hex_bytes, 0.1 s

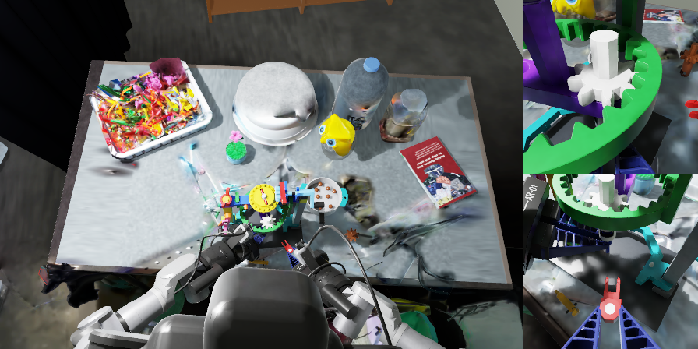R 111 1191 278, -52 56 65, 77 -2 63, 18. L 36 1220 356, 75 30 59, 62 1 -78, 12. Camera 1326, 2 91 40, 100 -2 0

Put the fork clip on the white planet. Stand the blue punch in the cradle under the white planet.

8437ED858800800800F8F800800800800800800FFF
